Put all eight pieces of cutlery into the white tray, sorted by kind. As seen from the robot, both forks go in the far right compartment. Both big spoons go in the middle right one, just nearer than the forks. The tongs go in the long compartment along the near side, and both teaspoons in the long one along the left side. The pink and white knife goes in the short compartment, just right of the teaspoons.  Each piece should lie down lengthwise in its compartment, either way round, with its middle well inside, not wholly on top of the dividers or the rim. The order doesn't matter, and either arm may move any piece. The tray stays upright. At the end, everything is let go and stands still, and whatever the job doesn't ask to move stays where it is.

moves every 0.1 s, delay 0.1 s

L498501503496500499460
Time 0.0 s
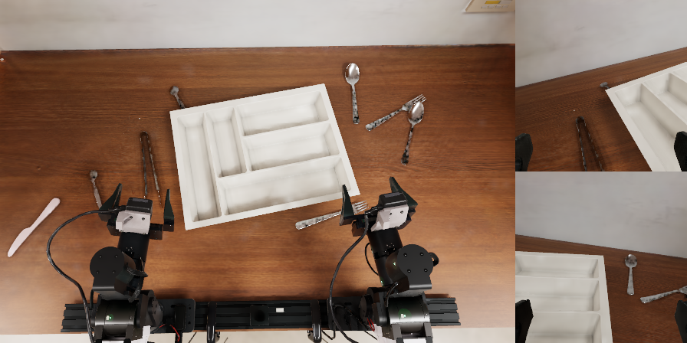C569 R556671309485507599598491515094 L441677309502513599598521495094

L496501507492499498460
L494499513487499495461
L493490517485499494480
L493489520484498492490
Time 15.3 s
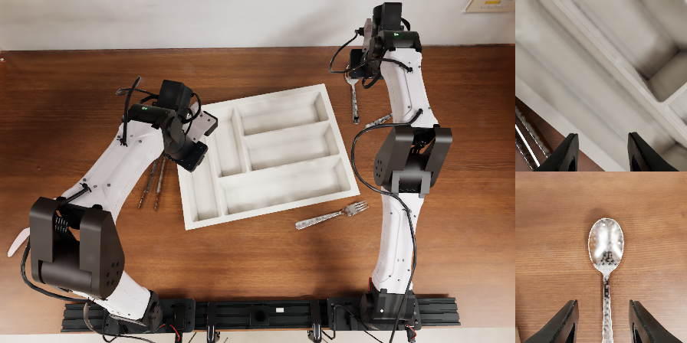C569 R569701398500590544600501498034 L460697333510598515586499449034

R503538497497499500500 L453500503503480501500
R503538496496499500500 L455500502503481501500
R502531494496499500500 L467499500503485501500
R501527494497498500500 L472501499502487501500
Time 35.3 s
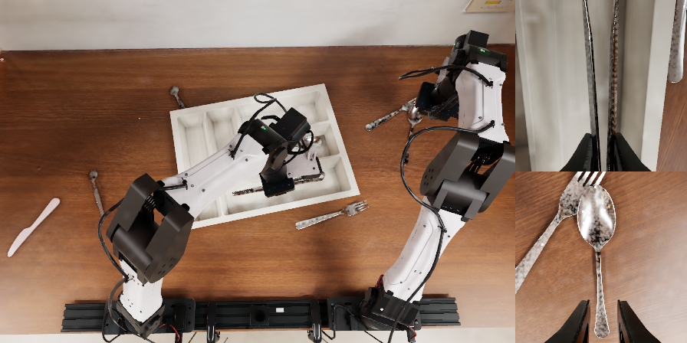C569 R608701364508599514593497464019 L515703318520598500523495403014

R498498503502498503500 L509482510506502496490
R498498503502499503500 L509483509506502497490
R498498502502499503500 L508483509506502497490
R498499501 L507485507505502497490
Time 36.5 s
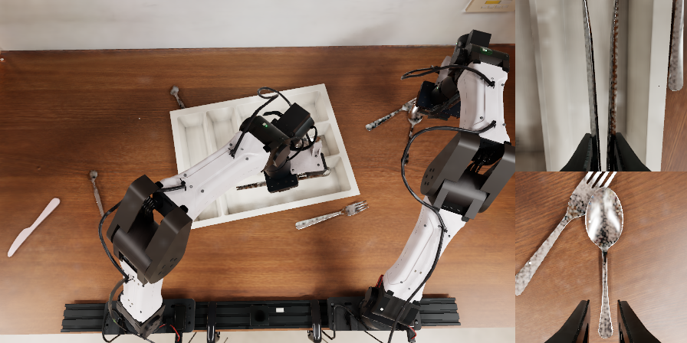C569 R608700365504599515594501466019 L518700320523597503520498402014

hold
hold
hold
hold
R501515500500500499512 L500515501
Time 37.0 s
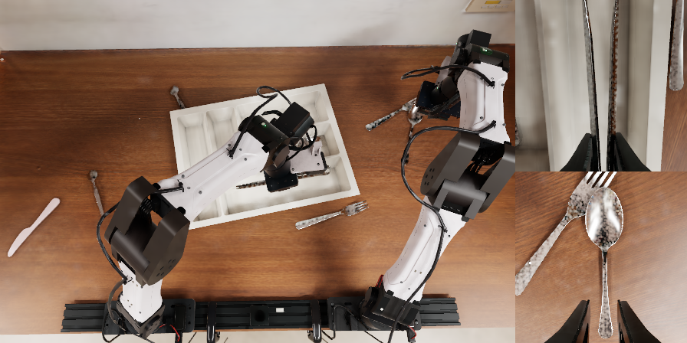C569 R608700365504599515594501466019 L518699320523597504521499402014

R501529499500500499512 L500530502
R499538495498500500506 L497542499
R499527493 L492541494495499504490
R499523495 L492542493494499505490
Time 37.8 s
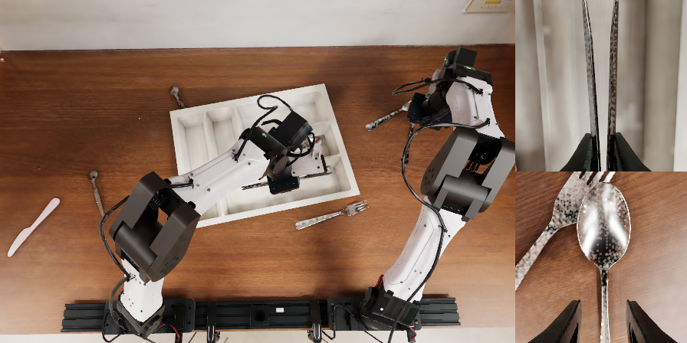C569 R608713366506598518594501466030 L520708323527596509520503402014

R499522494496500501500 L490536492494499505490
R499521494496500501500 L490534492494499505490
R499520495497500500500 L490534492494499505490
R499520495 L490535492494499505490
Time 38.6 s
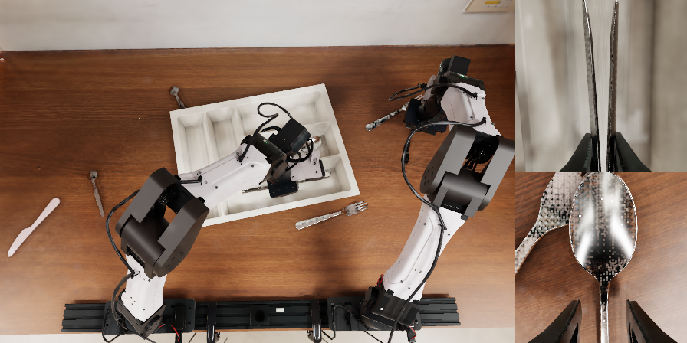C569 R608719366506598518594501466030 L520714323527596509520503402014

R499510495 L490525492494499505490
R499510495 L490525492494499505490
R499510495 L490525493494499505490
R499509496 L491521493495499504490
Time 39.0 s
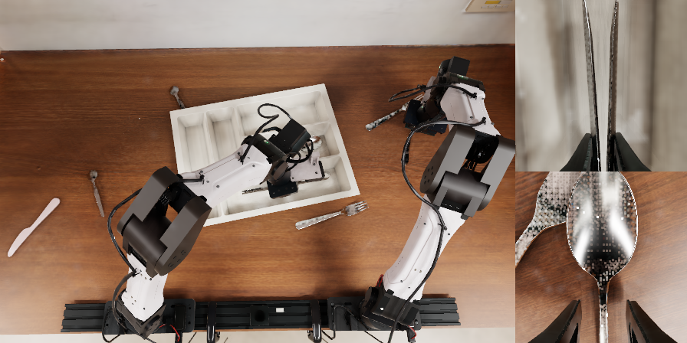C569 R608720365505598517594501466030 L520716322526596507520502402014

R499507497 L494513495497499502490
R500503499 L497504498
hold
hold
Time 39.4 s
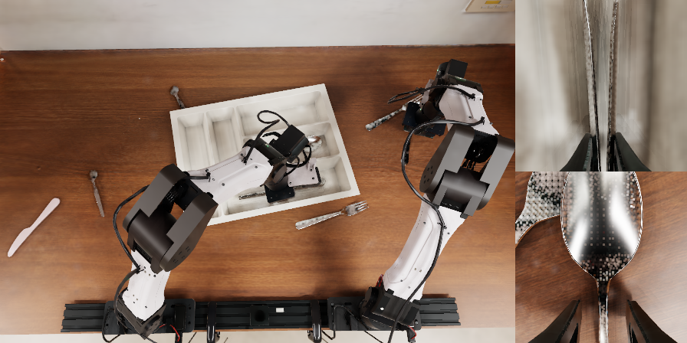C569 R608722364505599516594501466030 L518720320523597504520499402014

hold
R500500500500500500469 L500500501500500500527
R500500500500500500469 L500500501500500500527
R501500499499500499491 L500500501500500500520
R501500499499500499495
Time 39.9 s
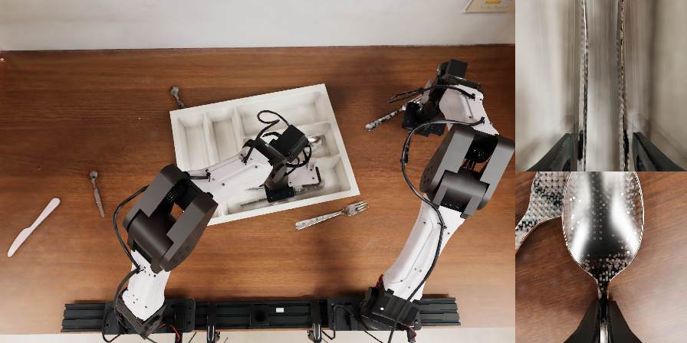C569 R607722364504599516594502466006 L518720320523597504520499402039

R501500500500500499495
R501501500499500499495
R500500499
R501500500
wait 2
R502493505502500498495 L504489505502500498500
R503485509504500498495 L508479510504500496500
R504470512506502498495 L509458512504497496500
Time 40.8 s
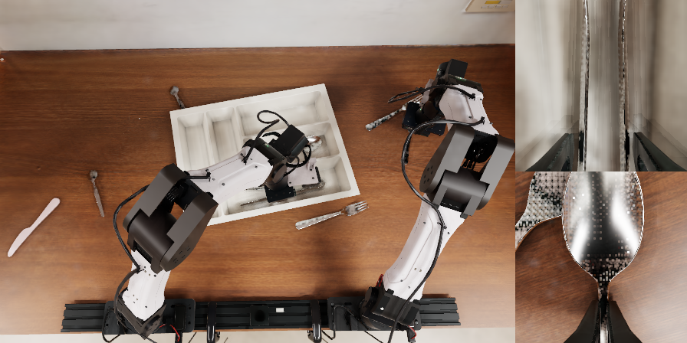C569 R608722364504599516594501466006 L518721320523597504520499402040

R504455517508504498495 L509438512505494495500
R499443515508509499495 L495430511504486495500
R494435512508513500495 L481427510504480496500
R486437508508515500495 L468441510503478497500
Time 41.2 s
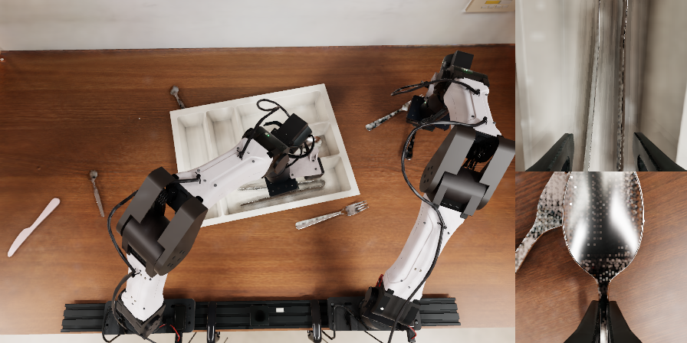C569 R609717365506599515593500464006 L518711321522597504525498403040

R480437508510515500495 L463457510504478498500
R474438509511513499495 L462470506503480499500
R469441508511512500495 L457480499500481501500
R467447505510513500495 L455484497500482501500
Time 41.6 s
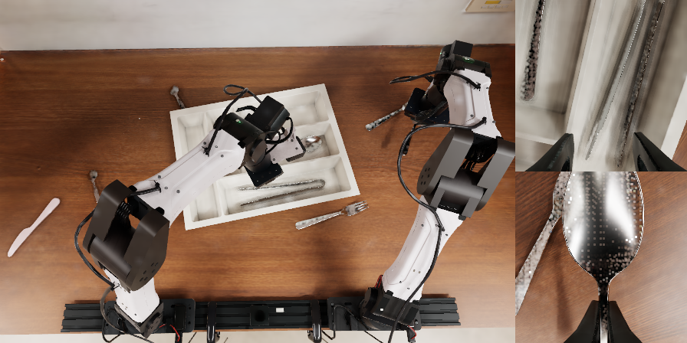C569 R604707364507599512587499451006 L505698324522597509547498412040

R467453502509513500495 L456485498500482501500
R465459499508513501495 L456485498501483501500
R463465494507514501495 L456486498501483501500
R463469492506514502495 L456488496501483501500
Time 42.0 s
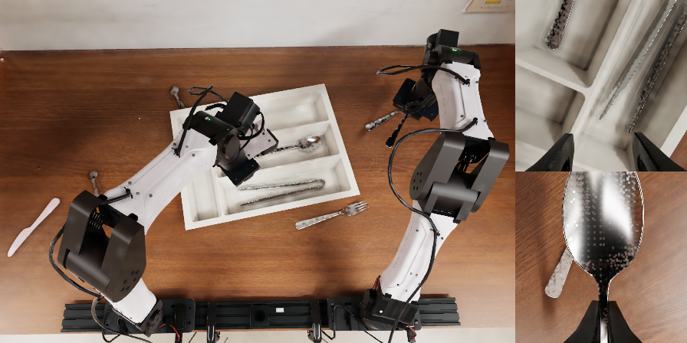C569 R595700364509599514582501443006 L491696325519598510563496422040

R462471492506514502495 L455489496501483501500
R462471492506514502495 L455489496501483501500
R463472492506514501495 L455490496501483502500
R463473491506514501495 L456491496502483502500
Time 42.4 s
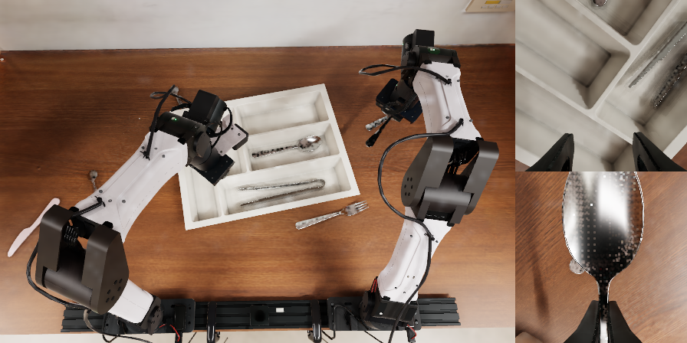C569 R584699362510599513575501434006 L476695325516598511576495436040

R463474491507514502495 L455492496502483502500
R464474490506514502495 L456492496502484502500
R464476489506514502495 L456493495501484502500
R464477489506514502495 L456494493501484502500
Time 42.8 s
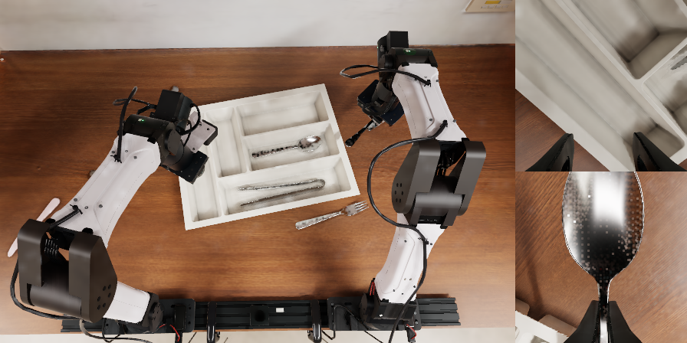C569 R573698360511599511568501426006 L462695325512598513587496451040

R464478488505514502495 L456495492501484503500
R464479488505514502495 L456496492501484503500
R465480488505514501495 L456496491500484503500
R466480487505514501495 L457497491500484503500
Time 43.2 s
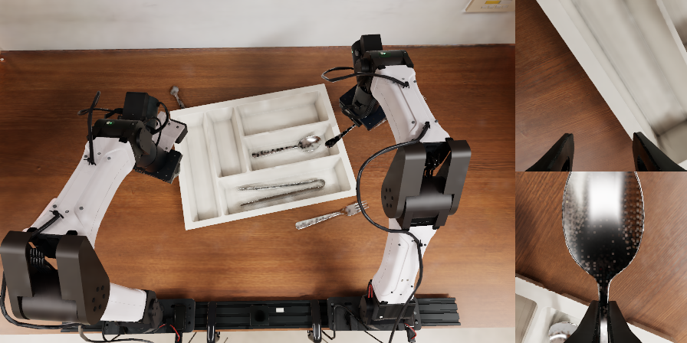C569 R563698357512599509560500420006 L447695325508599514595497468040

R466481487505515501495 L457497491501484502500
R465482486505515501495 L457497491501484502500
R466482486505515501495 L459497492501484502500
R466484486504515501495 L460497493501484503500
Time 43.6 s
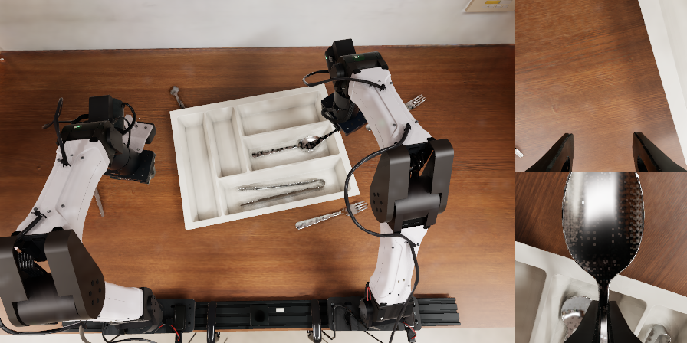C569 R553699354514599507552499414006 L434697323505599513599497484040

R466485486504515501495 L459498493501484503500
R467486489504514501495 L459500494501484502500
R465488490505514501495 L458502495501484502500
R465490492505515501495 L460504496500484502500
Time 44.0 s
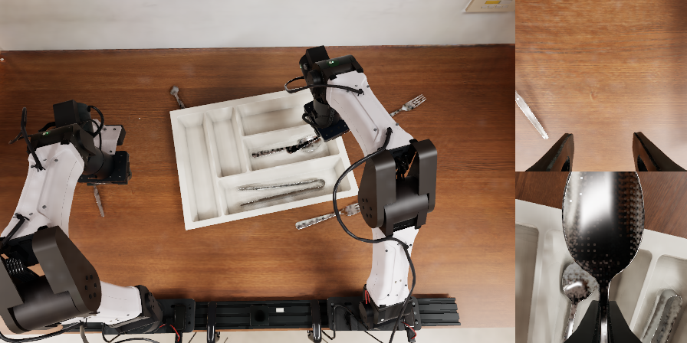C569 R542698349516599504541497409006 L418697321501599514600498505040

R467492493504514501495 L462503498500485502500
R476493496504512501495 L473499501501490502500
R479494497503510501495 L476497503503491503500
R481494497503509501495 L479497504503492503500
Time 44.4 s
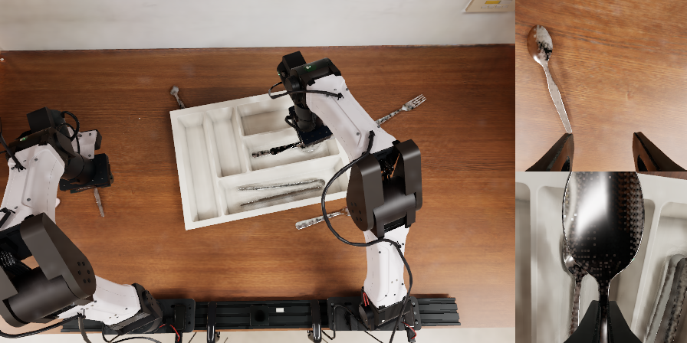C569 R534699346517599502531497405006 L407700319500599512598498519040

R480494498504508501495 L479498502502492502500
R482494497503507501495 L481499502501493502500
R484493498503506501495 L483497503502494502500
R486492499503505501495 L485496504502495502500
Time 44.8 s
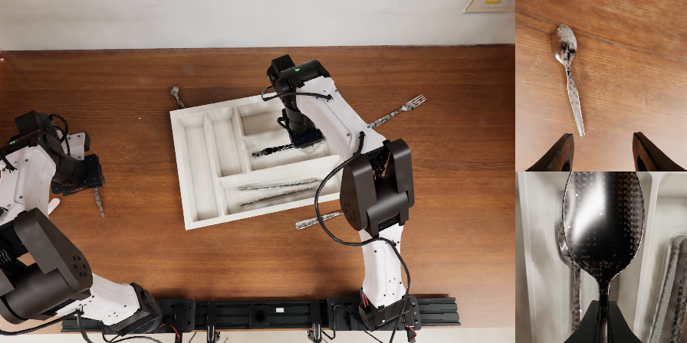C569 R530700345518598501525497403006 L402701318499599512596498527040

R486492499503505501495 L487496504502495502500
R487492499503504501495 L487496505502496502500
R487493499503504501495 L487496504502496502500
R488493499503503501495 L488495504502496503500
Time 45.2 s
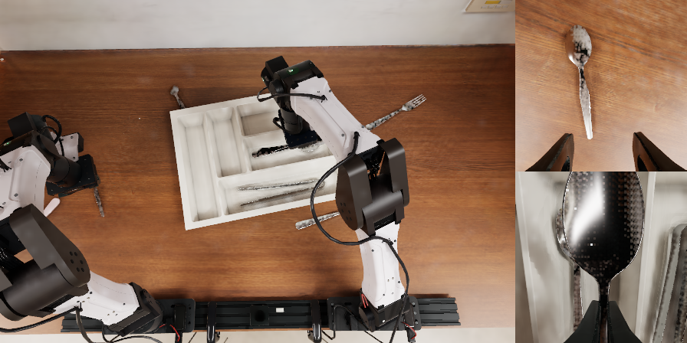C569 R527700344518598501522496402006 L399702318498599512595498531040

R490492499503503501495 L492494505502497503500
R491491500503502501495 L494494505502498502500
R493491500503502501495 L494494505502499502500
R493491501503501501495 L495494504502499502500
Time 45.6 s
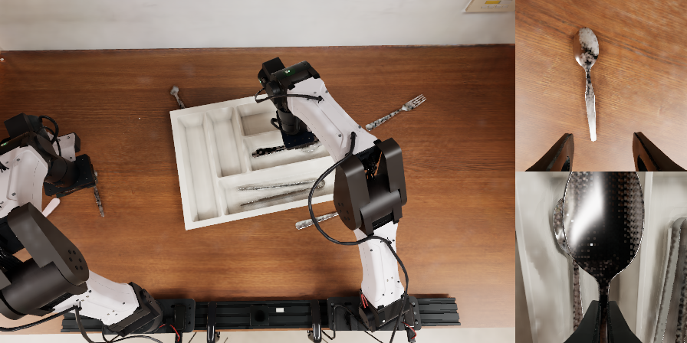C569 R526700344519598500520496402006 L398702318498599512594498533040

R493491500503501501495 L495494504502499502500
R493491500503501501495 L496495504
R494492500503501501495 L497496503
R497492501 L498497501
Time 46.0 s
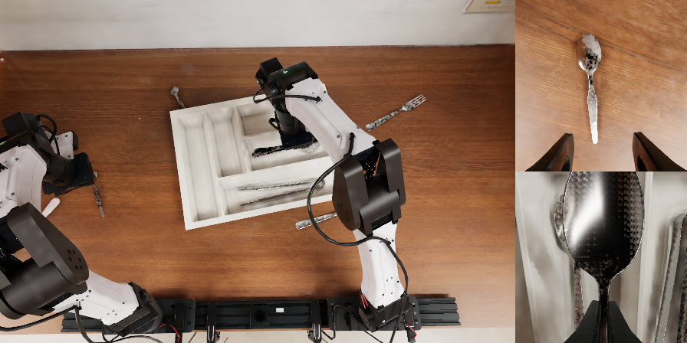C569 R525700344519598501519497402006 L397702319497599514594498533040

R499493501
R499493501
R500494501
R500494501
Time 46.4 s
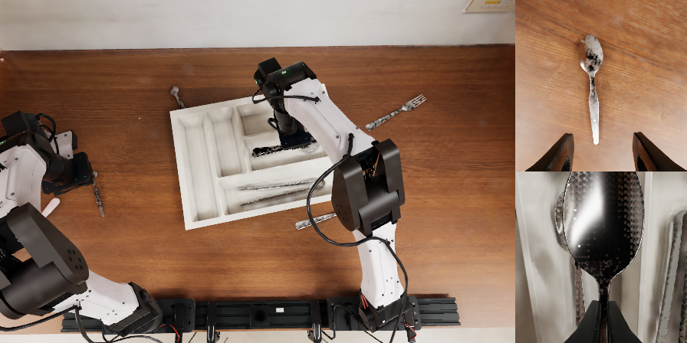C569 R525700344519598501519498402006 L396701319496599514594499534040

R499494501
R499494501
R499494501
R500495500
R500497500
hold
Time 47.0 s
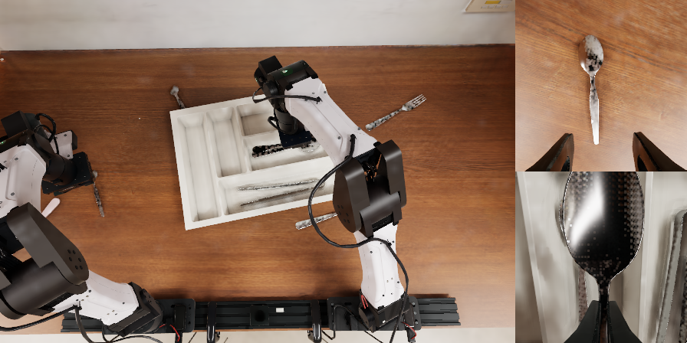C569 R525698344518598503518500402006 L396701319496599514594499534040

R500502499
R500502499
R500502499
R500502499
R500502499
R500502499
R501502499
R500517500499499500495 L498514499500499501495
R500531500 L496528498500497501495
R501541497498498499495 L499541492498497499500
